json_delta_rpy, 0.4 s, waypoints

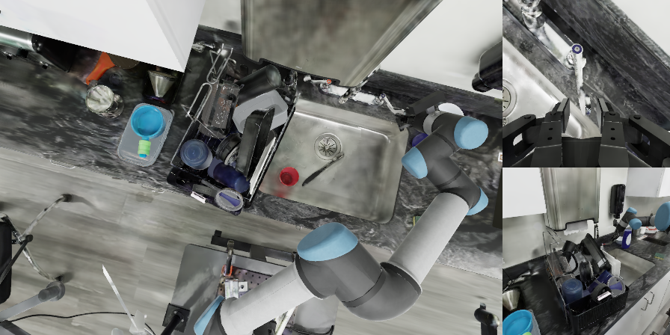R 870 -316 118, 43 17 -89, 66 -73 18, 31. Camera 455 127 1048, 11 2 -99, 25 -97 0

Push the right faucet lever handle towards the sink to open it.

{"arm": {"position": {"x": -3.0, "y": 18.0, "z": -24.1}, "rotation": {"roll": 0.1, "pitch": 0.2, "yaw": -13.2}}}
